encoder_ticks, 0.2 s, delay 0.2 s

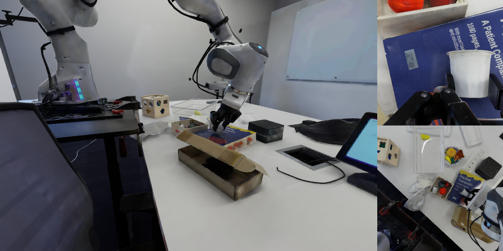R joints -41 55 11 -97 18 132 41, 529 -217 80, -3 50 -87, 100 1 -3, 39. Camera 143 -812 315, 36 88 -31, 93 -38 0
1580,2677,2179,949,2256,3545,2511,39

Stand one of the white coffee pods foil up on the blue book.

1579,2693,2184,958,2276,3557,2493,0
